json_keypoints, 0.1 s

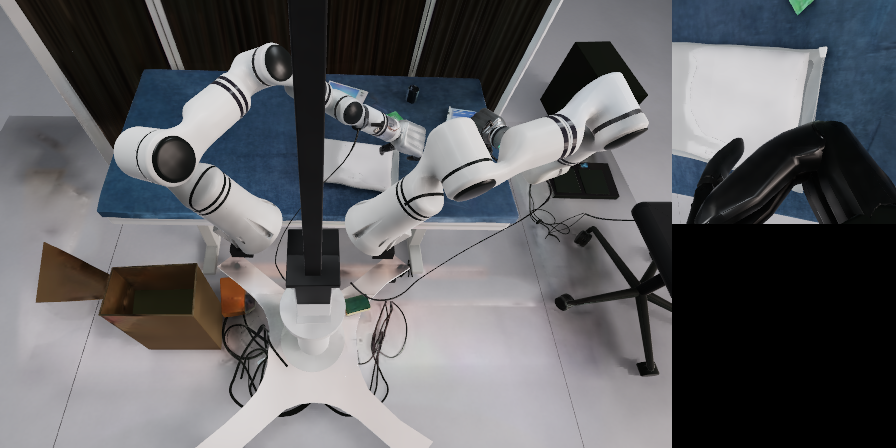R 379 -446 117, 5 -12 -99, 85 53 -3, 51, tips -18 90 125, -31 132 143, -33 83 89, -45 83 72, -61 80 64. L 363 -217 91, 22 24 -94, 1 -97 -25, 72, tips 4 82 134, 16 142 146, 23 84 90, 37 81 76, 53 79 68. Camera -391 -16 955, 51 -3 -86, 1 -100 4
{"right": {"points": [373.6, -431.3, 235.7, 349.1, -464.8, 117.6, 409.3, -427.6, 115.8], "thumb": [-18.4, 89.8, 124.7], "index": [-31.4, 131.9, 142.9], "middle": [-32.6, 82.9, 88.6], "ring": [-45.2, 83.4, 72.2], "little": [-61.3, 80.0, 63.9]}, "left": {"points": [336.2, -246.0, 204.0, 363.4, -261.5, 79.3, 362.6, -172.1, 102.2], "thumb": [3.7, 82.0, 133.7], "index": [16.3, 142.2, 145.9], "middle": [23.2, 83.9, 89.7], "ring": [37.1, 81.1, 75.5], "little": [53.5, 78.7, 68.2]}}

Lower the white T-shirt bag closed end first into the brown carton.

{"right": {"points": [369.3, -435.9, 243.1, 340.8, -470.2, 125.1, 407.9, -430.1, 123.1], "thumb": [-18.2, 90.2, 124.2], "index": [-31.4, 131.2, 142.8]}, "left": {"points": [332.8, -256.4, 197.0, 360.6, -268.9, 72.2, 361.3, -180.5, 97.3]}}
